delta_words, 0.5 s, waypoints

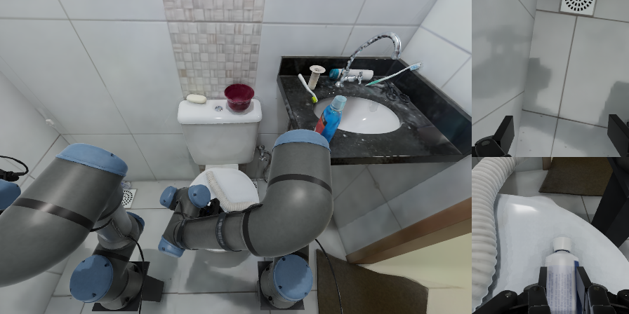R -25 862 293, 67 74 -8, -12 0 -99, 30. L -783 717 284, -14 99 10, 97 12 20, 88. Camera 1300, 2 78 62, 100 -2 0

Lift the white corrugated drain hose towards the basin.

R left 1 down 3 tipaway 0 open 23
